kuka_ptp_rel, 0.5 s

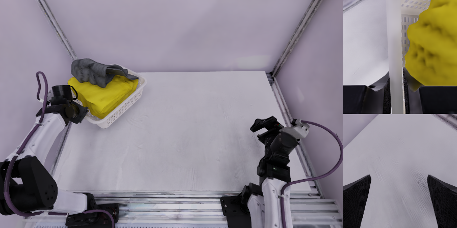R joints -25 35 15 6 1 28, 265 -413 154, 88 -42 -23, -48 -75 -45, 88. L joints 6 87 66 -29 -13 -48, 390 366 144, 59 29 -75, 74 -57 36, 12. Camera -90 -21 829, 55 -1 -83, -5 -100 -3

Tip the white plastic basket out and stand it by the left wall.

R: PTP_REL {A1 -9.70, A2 -3.16, A3 2.09, A4 -2.48, A5 -0.02, A6 -3.94}
L: PTP_REL {A1 6.96, A2 0.21, A3 1.82, A4 -3.27, A5 11.86, A6 16.90}
L: GRIP(0.0)
